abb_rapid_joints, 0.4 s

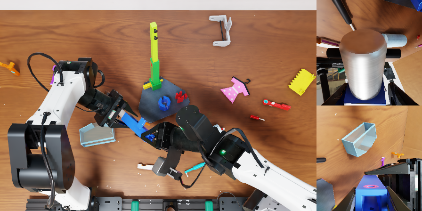R joints 50 72 43 -9 -24 -112, 191 66 187, 17 80 -57, 5 58 82, 26. L joints -2 102 70 -77 46 -40, 255 122 143, -24 -70 -67, 76 -56 32, 37. Camera 29 36 909, 33 0 -94, 0 -100 0
T_ROB_R: MoveAbsJ [50.2,72.2,42.9,-9.4,-23.9,-112.4], vmax, fine, tool0;
T_ROB_R: g_MoveTo 26.1;
T_ROB_L: MoveAbsJ [-2.3,102.3,70.3,-77.1,45.7,-40.3], vmax, fine, tool0;
T_ROB_L: g_MoveTo 37.5;

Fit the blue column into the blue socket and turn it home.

T_ROB_R: MoveAbsJ [50.2,72.2,42.9,-9.3,-23.9,-112.4], vmax, fine, tool0;
T_ROB_R: g_MoveTo 0.0;
T_ROB_L: MoveAbsJ [2.4,103.7,77.3,-86.6,44.2,-34.2], vmax, fine, tool0;
T_ROB_L: g_MoveTo 37.1;
